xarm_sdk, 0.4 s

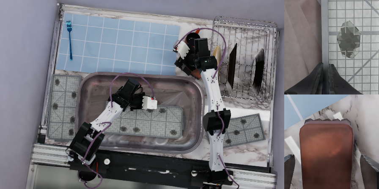R 536 -110 51, 24 49 -84, 90 -43 1, 69. L 303 65 34, 3 -71 -70, -100 -5 1, 7. Camera 148 55 1505, 14 2 -99, 13 -99 0
right.set_servo_cartesian([535.8, -109.8, 51.4, 179.6, -32.9, 64.7])
right.set_gripper_position(686)
left.set_servo_cartesian([303.1, 65.0, 33.9, 179.1, -45.2, -86.6])
left.set_gripper_position(67)

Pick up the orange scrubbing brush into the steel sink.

right.set_servo_cartesian([534.7, -114.4, 42.2, 181.3, -32.0, 63.2])
right.set_gripper_position(697)
left.set_servo_cartesian([301.9, 67.2, 28.6, 179.1, -44.8, -86.1])
left.set_gripper_position(0)
